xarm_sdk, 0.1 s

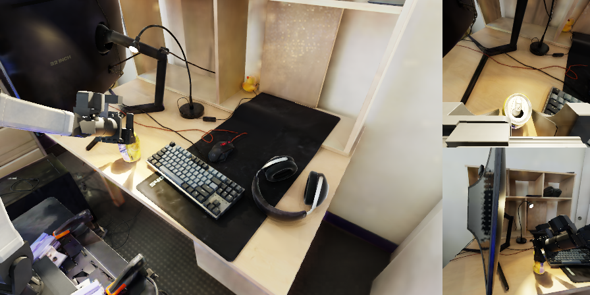R 437 198 91, 73 33 -60, 41 -91 0, 74. Camera 84 -471 621, 62 44 -65, 56 -83 -2
arm.set_servo_cartesian([437.5, 197.9, 90.9, 179.9, -53.1, 24.6])
arm.set_gripper_position(850)

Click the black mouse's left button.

arm.set_servo_cartesian([438.9, 198.5, 105.5, 180.0, -55.2, 24.6])
